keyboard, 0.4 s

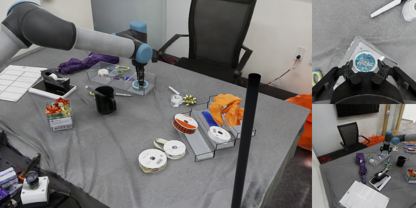R -75 810 1367, 0 100 0, 13 0 -99, 82. Camera 837, 0 56 83, 100 0 0

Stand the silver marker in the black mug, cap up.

> r16 x1
